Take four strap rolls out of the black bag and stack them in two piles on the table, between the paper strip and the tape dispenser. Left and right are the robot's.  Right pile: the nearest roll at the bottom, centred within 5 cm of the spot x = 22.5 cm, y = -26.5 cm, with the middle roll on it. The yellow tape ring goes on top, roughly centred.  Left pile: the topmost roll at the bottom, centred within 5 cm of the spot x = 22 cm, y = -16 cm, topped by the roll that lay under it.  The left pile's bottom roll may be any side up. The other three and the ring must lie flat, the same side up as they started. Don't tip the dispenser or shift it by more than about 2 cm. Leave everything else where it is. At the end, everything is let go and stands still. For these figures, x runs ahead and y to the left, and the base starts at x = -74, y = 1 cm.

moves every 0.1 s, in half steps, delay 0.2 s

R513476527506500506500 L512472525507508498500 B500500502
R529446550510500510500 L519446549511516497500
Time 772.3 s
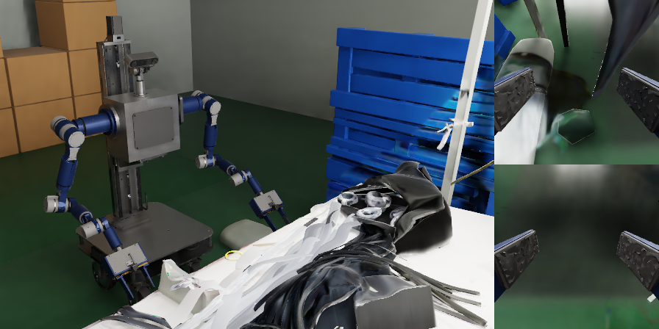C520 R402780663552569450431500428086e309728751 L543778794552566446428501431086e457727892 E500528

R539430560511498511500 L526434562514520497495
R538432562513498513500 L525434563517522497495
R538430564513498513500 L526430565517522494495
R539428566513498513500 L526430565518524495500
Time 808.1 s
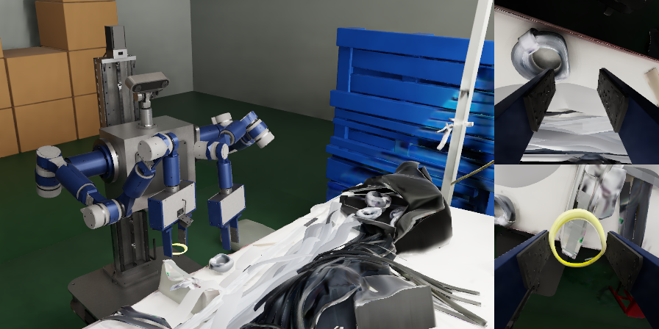C520 R450679567500600499450500413058e407655583 L487702615507600497548499588044e505620684 E500528

hold
L511496499499498499500e507496504
L544488499496492499500e523494510
L588480498494486497500e542490522
L629472503494480497500e558488531
L661466515493476496500e573488544
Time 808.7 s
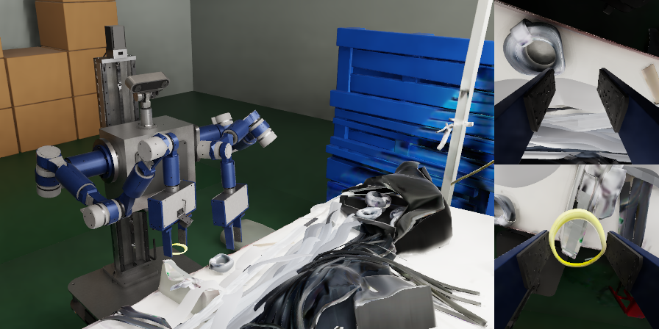C520 R450679567500600499450500413058e407655583 L493701615507600497545500589044e509620686 E500528

L689464532491472495500e587488559
L705466552493468496500e590492570
L715472577494464497500e591496581
L717480603496462496500e590502594
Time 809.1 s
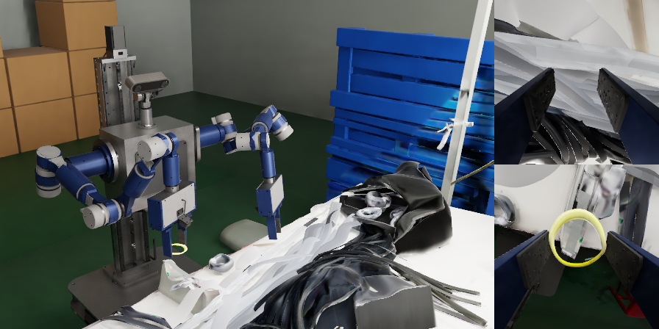C520 R449679567500600499450500413058e407655583 L528694620511599493528504596044e524617696 E500528

L708490624497462497500e585508603
L689502642497462500500e577512609
L669512653499464501500e566518610
L643522658500466503500e553522606
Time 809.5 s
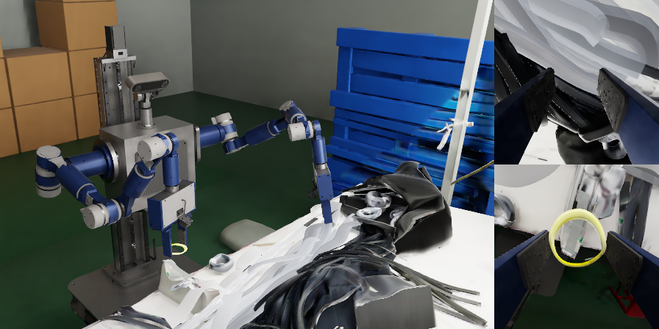C520 R449679567500600499450500413058e407655583 L572691642515599493501507600044e542618716 E500528

L615530651502470504500e542524600
L588532638500474506500e530526589
L565530617500478506500e521522575
L543524587500484503500e514518556
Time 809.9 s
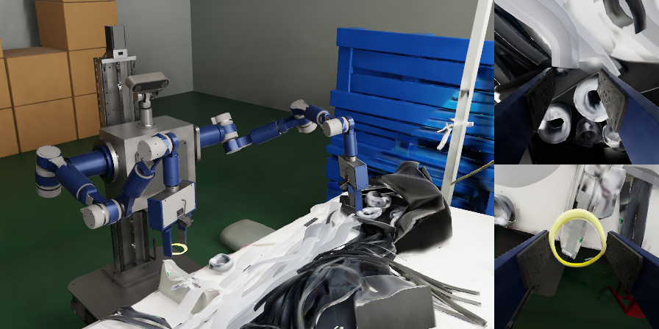C520 R449679567500600499450500413058e407655583 L600696674514599497478506597044e553622736 E500528

L523514550501492501500e508510534
L508506521e502504513
L502500504
hold
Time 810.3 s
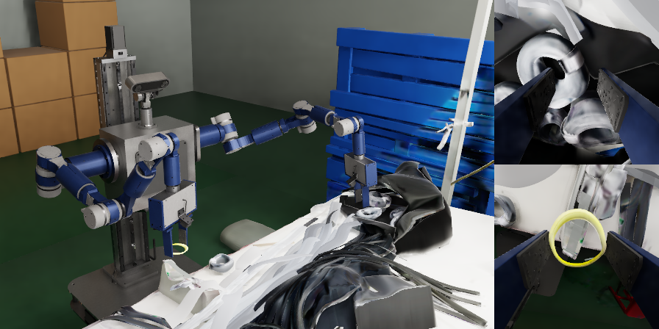C520 R450679567500600499451500413058e407655583 L608700690513599500468505595044e555625747 E500528

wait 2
L500512497497494500500
L500524494496490499500
L500528494496488499500
L500520497497492500500
